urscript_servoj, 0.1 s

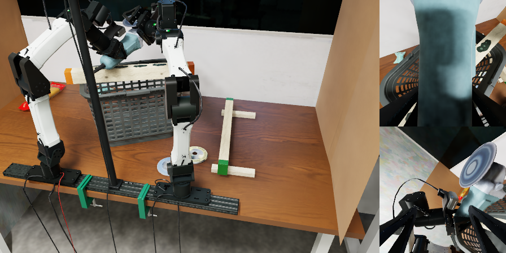R joints 21 81 97 -18 -42 51, 329 -3 518, 45 89 -2, 54 -29 -79, 90. L joints -28 92 116 -73 0 -2, 348 76 382, 61 -29 -74, -42 -91 1, 56. Camera -777 -413 853, 81 14 -56, 18 -98 1
servoj([0.3695, 1.4087, 1.6850, -0.3126, -0.7396, 0.8976]) # right
rq_move(21) # right
servoj([-0.4804, 1.5976, 2.0284, -1.2814, -0.0031, -0.0322]) # left
rq_move(110) # left

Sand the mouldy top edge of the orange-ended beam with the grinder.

servoj([0.3625, 1.3950, 1.6718, -0.2962, -0.7421, 0.9959]) # right
rq_move(23) # right
servoj([-0.5192, 1.5228, 2.0151, -1.2188, -0.0320, -0.1047]) # left
rq_move(214) # left
